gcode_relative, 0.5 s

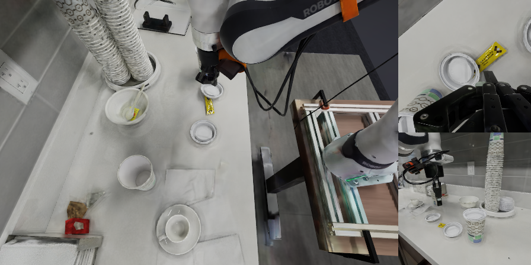R 477 -166 138, -8 -11 -99, 57 81 -14, 0. Camera 496 238 584, 3 -45 -89, -100 -6 -1

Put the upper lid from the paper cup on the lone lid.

G91 G1 X-29.5 Y-58.5 Z-46.9 A8.6 B-3.9 C-33.3 S32.0
